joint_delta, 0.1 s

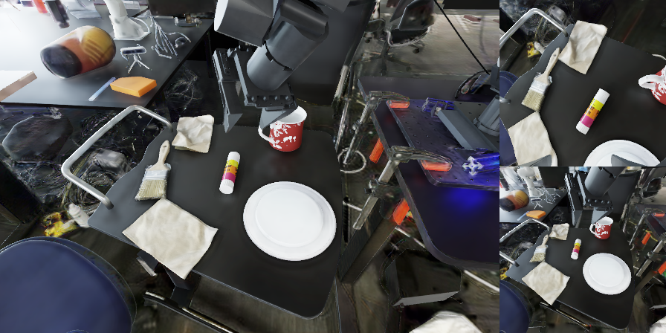R joints 18 125 99 -41 31 73, 489 105 191, 47 -39 -79, -81 -54 -22, 69. Camera 443 458 438, 8 -71 -70, -99 -11 0

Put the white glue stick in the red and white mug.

R505593581422508620501
